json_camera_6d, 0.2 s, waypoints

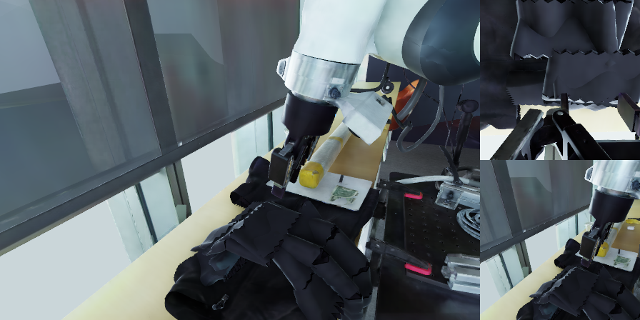R 83 44 423, -14 83 54, -56 38 -74, 55. Camera 444, -9 -91 -41
{"arm": {"position": [0.083, 0.044, 0.423], "rotation": [0.818, 0.402, -0.411, -0.558, 0.382, -0.737], "gripper": 0.055}}

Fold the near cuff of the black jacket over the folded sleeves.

{"arm": {"position": [0.108, 0.056, 0.392], "rotation": [0.833, 0.303, -0.462, -0.551, 0.387, -0.740], "gripper": 0.055}}
